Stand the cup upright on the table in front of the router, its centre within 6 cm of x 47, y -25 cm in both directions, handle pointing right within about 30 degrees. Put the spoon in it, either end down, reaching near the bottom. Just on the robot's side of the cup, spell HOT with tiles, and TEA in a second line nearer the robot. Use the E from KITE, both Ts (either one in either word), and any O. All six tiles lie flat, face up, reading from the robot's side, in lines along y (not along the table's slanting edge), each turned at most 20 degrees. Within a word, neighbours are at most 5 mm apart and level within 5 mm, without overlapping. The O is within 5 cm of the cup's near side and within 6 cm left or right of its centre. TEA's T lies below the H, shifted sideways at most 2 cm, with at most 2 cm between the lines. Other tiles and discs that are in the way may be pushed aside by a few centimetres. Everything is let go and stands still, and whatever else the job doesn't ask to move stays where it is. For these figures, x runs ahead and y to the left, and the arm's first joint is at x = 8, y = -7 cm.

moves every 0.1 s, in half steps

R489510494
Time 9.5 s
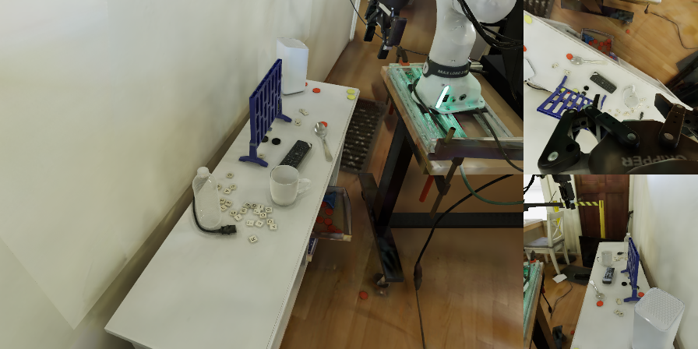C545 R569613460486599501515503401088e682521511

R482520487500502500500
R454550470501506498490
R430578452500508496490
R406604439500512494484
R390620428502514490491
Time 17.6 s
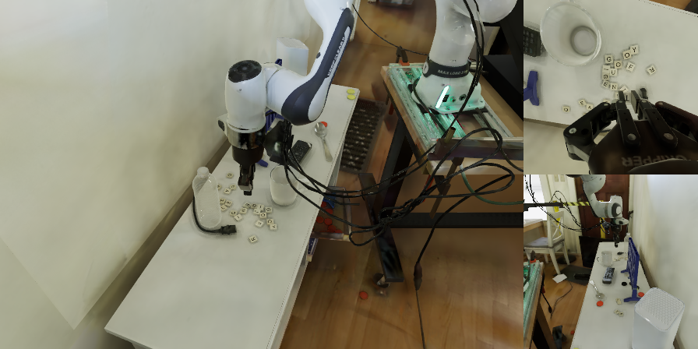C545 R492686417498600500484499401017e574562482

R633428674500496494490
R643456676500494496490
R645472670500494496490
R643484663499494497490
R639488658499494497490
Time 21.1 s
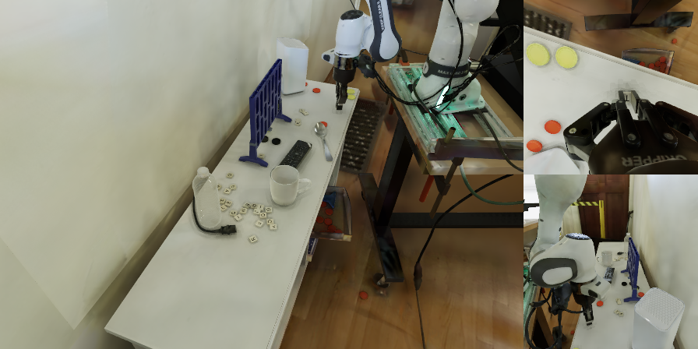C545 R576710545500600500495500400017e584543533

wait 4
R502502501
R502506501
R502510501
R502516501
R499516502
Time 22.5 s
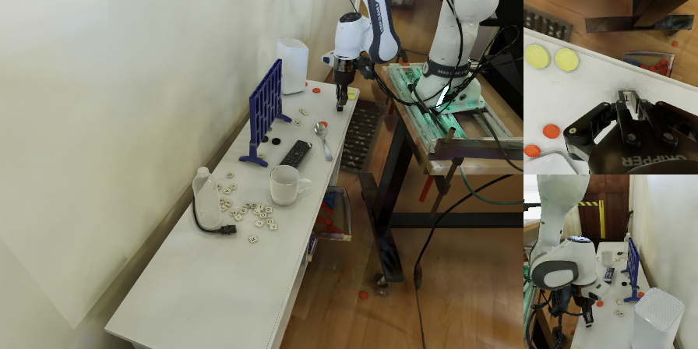C545 R577712545502600500495500400017e583545533

R494506498
R496504499
R498504499
hold
hold
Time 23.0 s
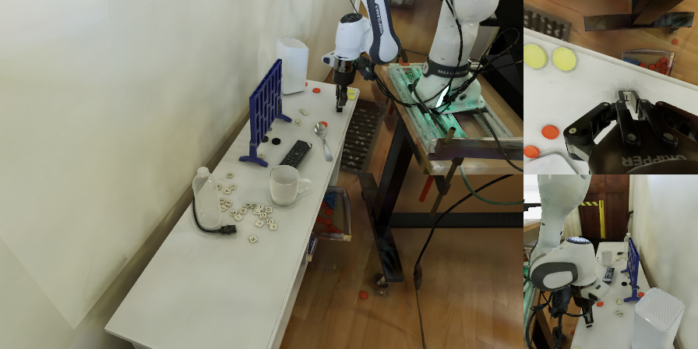C545 R577713545500600500495500400017e582546533

hold
hold
hold
R499498497500500500514
R499498497500500500509
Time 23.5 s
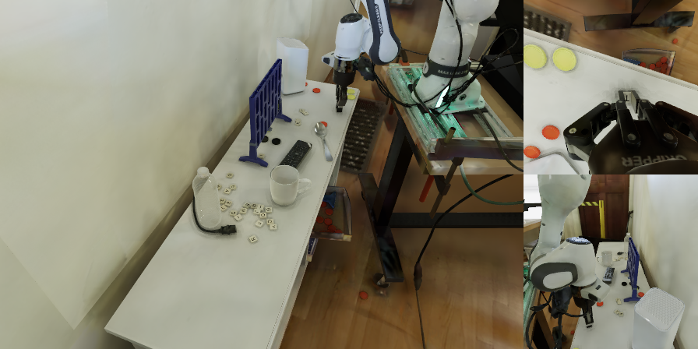C545 R576713545500600500494500400021e582546533

R499498497500500500509
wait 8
R502492501
R502486501
R502478501
R502470501
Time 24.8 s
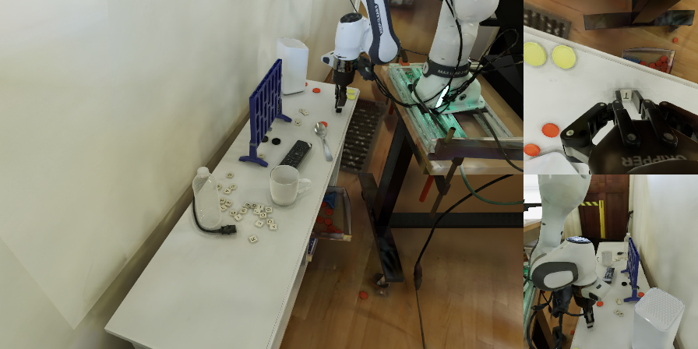C545 R575712545500600500494500400026e583545533

R479452494500526500500
R455434489499554497500
R417434481499588497500
R392438480498608499500
R380458484501620498505
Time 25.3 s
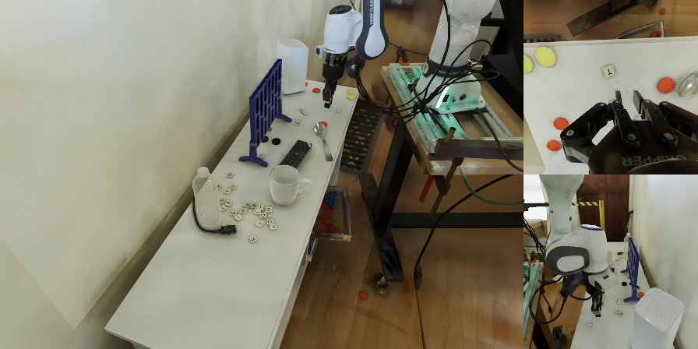C545 R562704542499600500454500411027e590537533

R377480481499626497505
R396508482499610497500
R414530484497592497500
R449546493498558495500
R475558499498532495500
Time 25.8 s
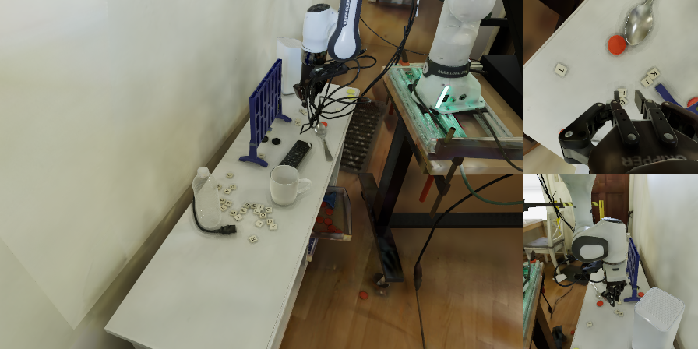C545 R544703538498600500413498452031e589537529

R492552503500516496500
R500538506500510496500
R498524506501506498500
R497516507
R497512507
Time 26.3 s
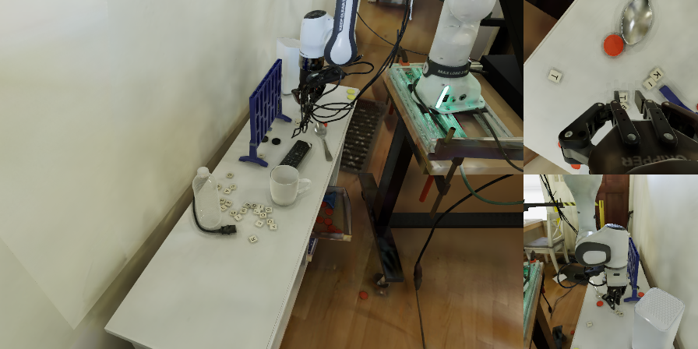C545 R544707538500600499411499455031e585541530

R498510506
R498510506
R498508506
R499506504
hold
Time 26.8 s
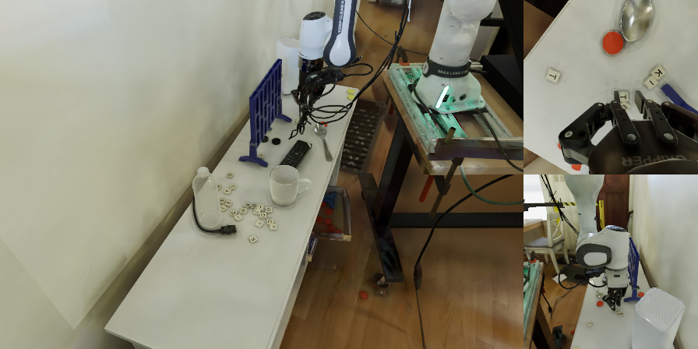C545 R544709539500600500410500457031e584542530

hold
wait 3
R503502503
R503506510
R503512508
R502518507
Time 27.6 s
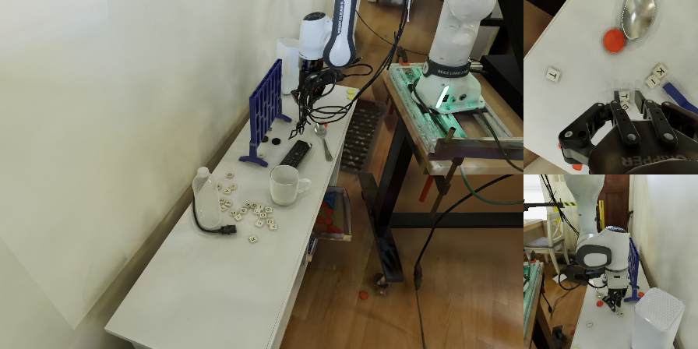C545 R544709540500600500410500457031e584543530

R501516503
R499518502
R499518502
R499514502
R499512502
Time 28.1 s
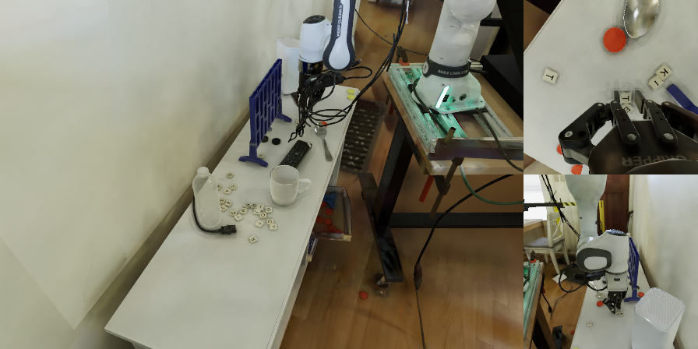C545 R544712540500600500410500457031e582545531

R499510502
R499508502
R499506502
R501504503
hold
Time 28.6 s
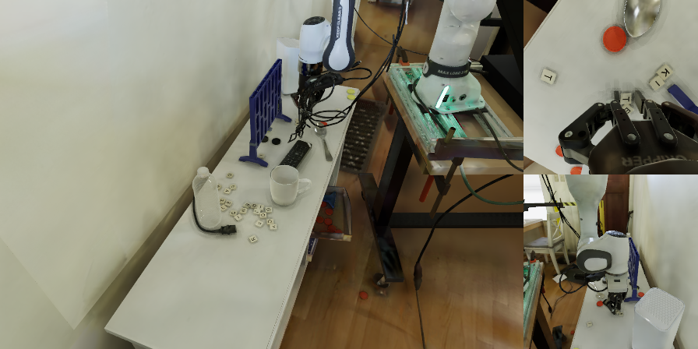C545 R544713540500600500410500457031e582545531

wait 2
R500502500
R500504500
R500504500500498500469
R500502500500498500469
R500502500500498500472
R500500500500498500481
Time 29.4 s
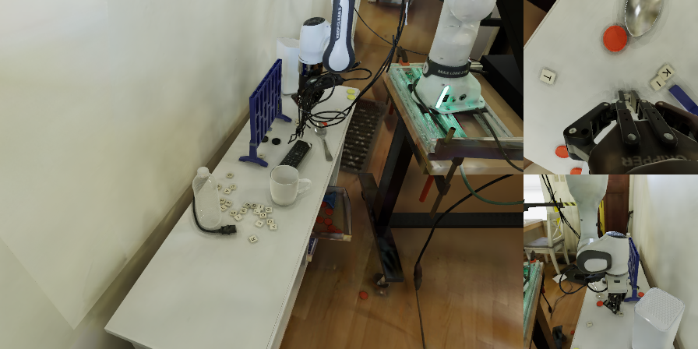C545 R544713540500600500410500457017e582546531

R500500500500498500483
R500500500500498500483
R500500500500498500483
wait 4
R500484500
R500466500
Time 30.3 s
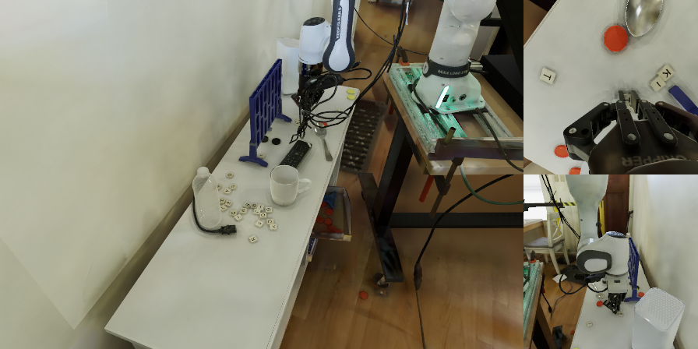C545 R544713540500600500410500456017e582545532

R530444518500518500490
R557422535500534500490
R606426559499562497490
R643436575498582499490
R645468570498582499490
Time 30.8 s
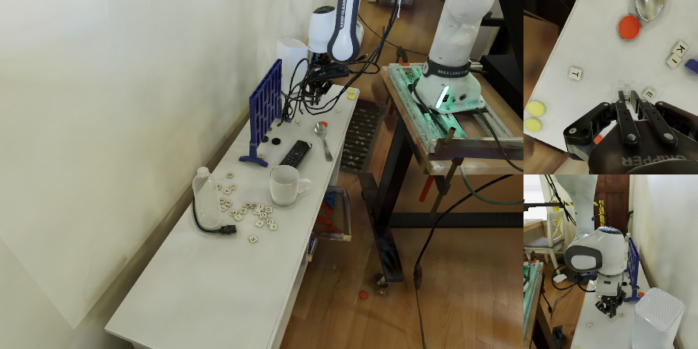C545 R555707550500600501402500480017e588540535

R630496558498572499490
R586516528498550499490
R545526506497532501490
R515520493497520501490
R505512487497514501490
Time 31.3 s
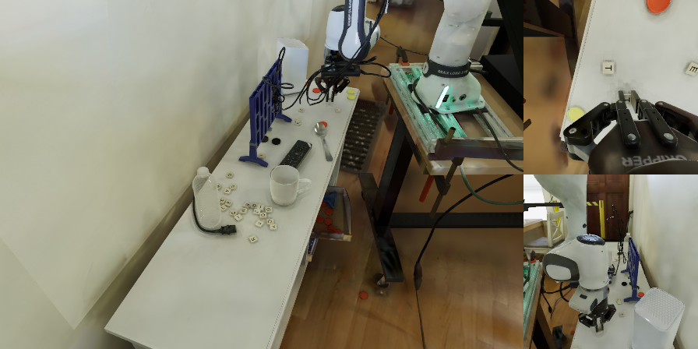C545 R569709556500600501400500502017e592541542

R498504489497510501490
R495498492499510502490
R494496493499510502490
R494496493499510502490
R497498492497508501490
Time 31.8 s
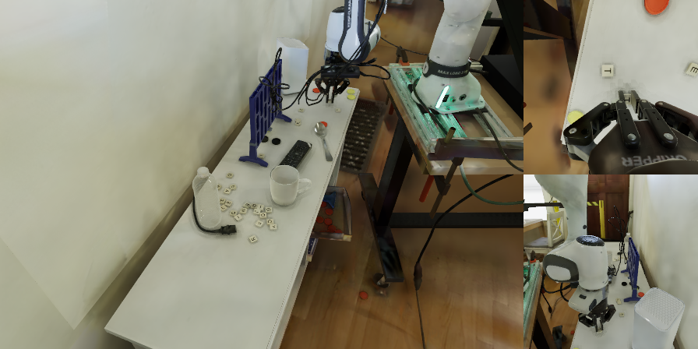C545 R568710556500600501400500505017e591541543

R498498495
hold
R504498501
R504498501
hold
